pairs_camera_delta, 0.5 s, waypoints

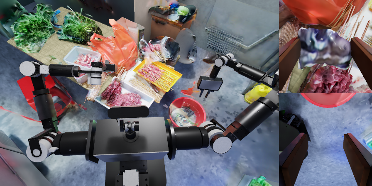R 476 22 1098, -3 71 70, 99 11 -6, 36. L -214 -169 1068, 4 -6 100, 100 6 -4, 49. Camera 1048, 0 -51 -86

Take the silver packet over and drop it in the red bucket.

R: position x=+0 y=+0 z=+0 grip=+1 | L: position x=+48 y=-11 z=-55 rotation rx=+8.8 ry=+19.1 rz=+25.8 grip=-11
